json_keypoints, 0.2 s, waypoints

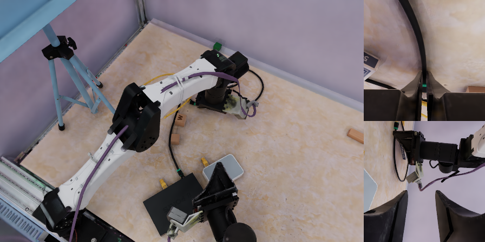R 280 24 135, 64 75 -15, 9 11 99, 39. L 504 176 13, 12 4 -99, -98 -15 -12, 5. Camera 65 -2 762, 41 24 -88, 50 -86 0
{"right": {"points": [202.8, -66.5, 152.7, 277.4, 20.2, 106.0, 282.8, 26.9, 164.2]}, "left": {"points": [489.9, 171.2, 132.3, 491.7, 174.4, 11.7, 516.2, 178.2, 14.7]}}

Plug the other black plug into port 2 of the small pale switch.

{"right": {"points": [202.1, -66.1, 151.4, 276.6, 21.0, 104.9, 281.9, 27.5, 164.3]}, "left": {"points": [486.2, 153.5, 153.6, 498.7, 146.4, 34.1, 518.2, 149.5, 37.6]}}
